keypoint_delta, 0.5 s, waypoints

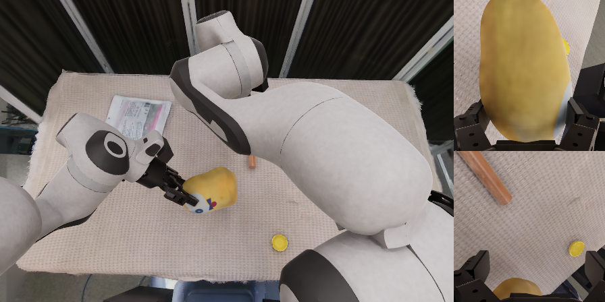R 62 666 283, 27 86 -43, 76 -47 -46, 85. L -94 699 146, 66 70 -27, 36 -62 -70, 65. Camera 855, 1 93 36, 100 -1 0

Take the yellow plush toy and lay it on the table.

R545559538466489540451570615 L317539462485524524514476467
